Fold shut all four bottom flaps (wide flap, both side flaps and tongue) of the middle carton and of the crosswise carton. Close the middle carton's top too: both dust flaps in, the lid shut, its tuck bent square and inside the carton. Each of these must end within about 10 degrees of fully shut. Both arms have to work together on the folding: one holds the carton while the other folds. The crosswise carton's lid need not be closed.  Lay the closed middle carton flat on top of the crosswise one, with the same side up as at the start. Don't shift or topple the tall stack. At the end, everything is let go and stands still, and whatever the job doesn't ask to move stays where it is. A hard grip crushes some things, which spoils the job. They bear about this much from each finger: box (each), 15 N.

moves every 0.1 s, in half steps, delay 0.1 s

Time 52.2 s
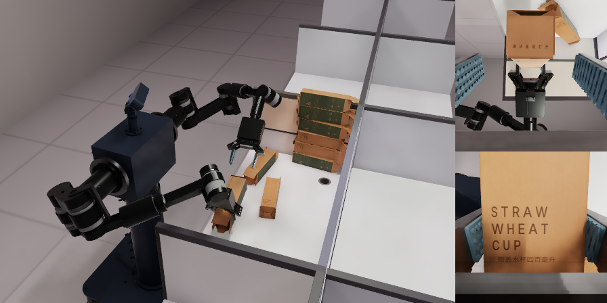C534 R498778555515590542595499469062 L512755598474556422595500469083 E523542

R504492530490500502500 L502488512528502488500
R506492532490502504500 L498494508530502488500
R506492532488502504500 L496498504530502488500
R504492534488500502500 L494502498528502488500
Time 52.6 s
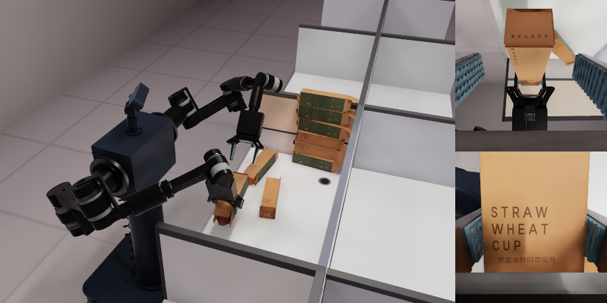C534 R500776561513593534595499468062 L513753600479574436595499468083 E523542

R504492532490500502500 L494506494528502490500
R504492532490502502500 L492508492530502490500
R504492532488502502500 L492508492530502488500
R504492532488502502500 L492504490528502488500
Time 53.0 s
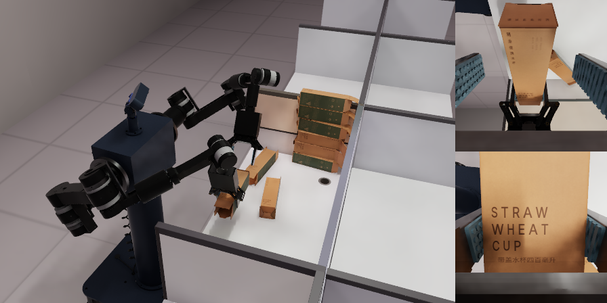C534 R501775568511596526594498467062 L512754600485587453594498466083 E523542

R506492532490502502500 L490502490528502488500
R504494528492500502500 L488500486532502488500
R502496524492500502500 L488498480534500488500
R502496514 L486500480526500490500
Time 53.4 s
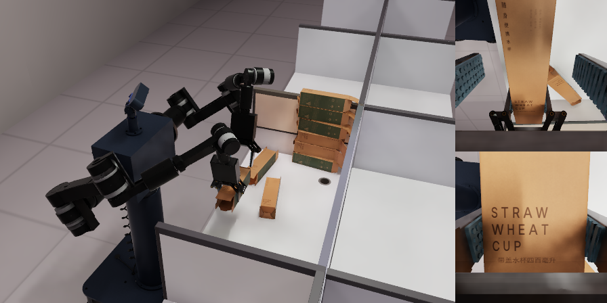C534 R502773574510598520594497466062 L511754598493596474594497466083 E523542

R502498508 L488500482518502492500
L494500490510502496500
L496502496
hold
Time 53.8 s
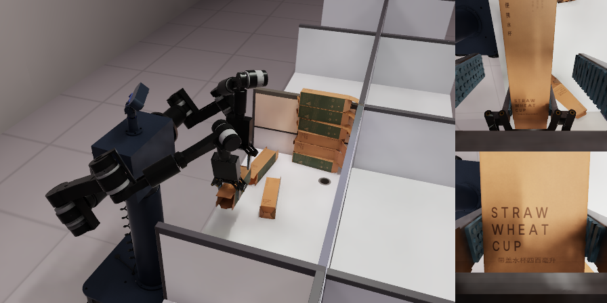C534 R502773575510598518594497466062 L509754595497599485593497464083 E523542

hold
hold
L498516498
L498532496500498500500
L498550492
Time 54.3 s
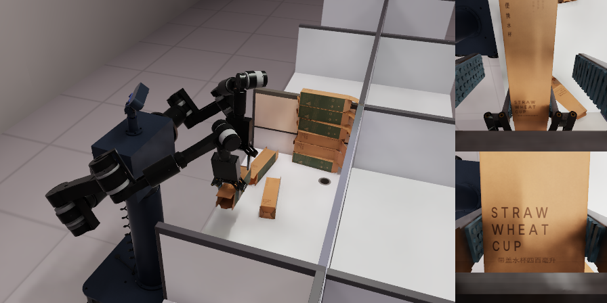C534 R502773575510598518594497466062 L509756595498599485594497465083 E523542

L498562492
L498562492
L500558492
L500546494
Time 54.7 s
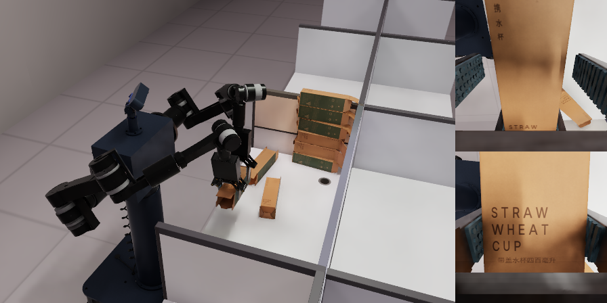C534 R502773575510598518594497466062 L508768593498599485594497465083 E523542

L500534496
L500516498
L500504500
L500502500500498500495
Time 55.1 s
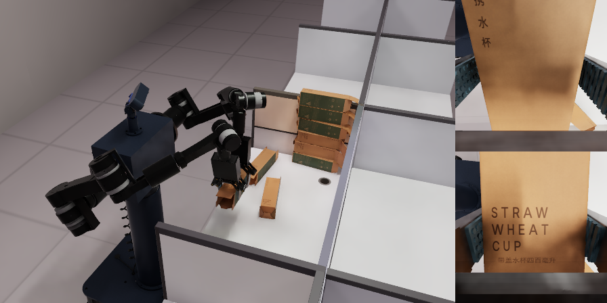C534 R502773575510598518594497466062 L508774592497599485594497465083 E523542

L500500500500498500495
L500500500500500500495
L500500500500500500495
L500500500500500500495
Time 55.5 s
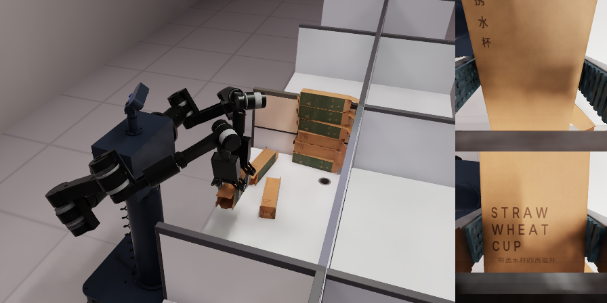C534 R502773575510598518594497466062 L508774592498599485594497466077 E523542

L500500500500500500495
L500500500500500500495
L500500500500500500495
L500502500500500500495
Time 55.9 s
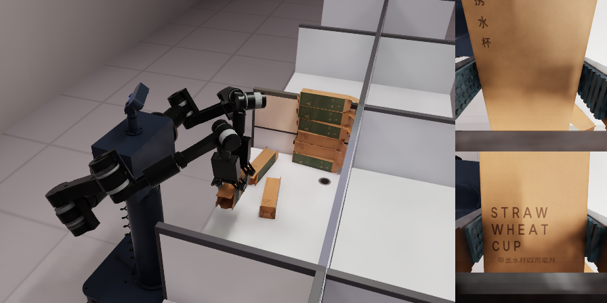C534 R502773575510598518594497466062 L508774592498599485594497466070 E523542

L500502500500500500495
L500500500500500500495
L500500500500500500495
L500500500500500500495
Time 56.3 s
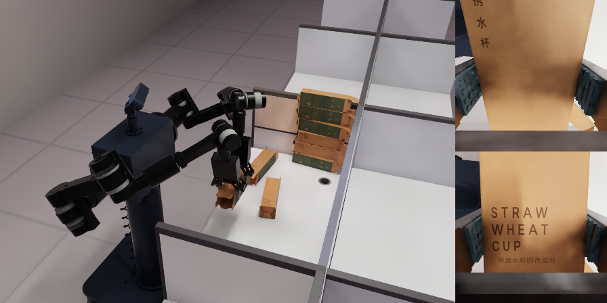C534 R502773575510598518594497466062 L508774592498599485594497466062 E523542

L500500500500500500495
L500500500500500500495
L500500500500500500495
L500500500500500500509
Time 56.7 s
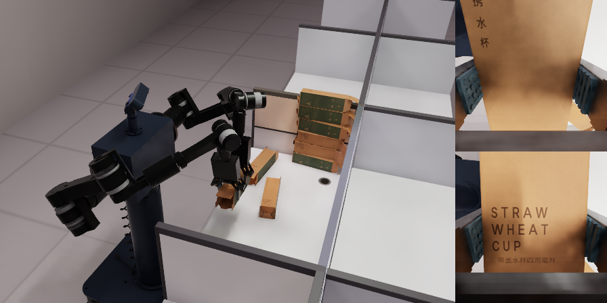C534 R502773575510598518594497466062 L508774592498599485594497466060 E523542

hold
hold
hold
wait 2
R500500502498500500523
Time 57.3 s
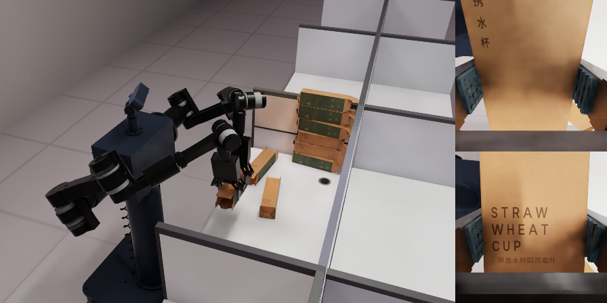C534 R502773575510598518594497466062 L508774592498599485594497466060 E523542

R500500502498500500523
R500500500500500500518
R500500498500500500506
hold
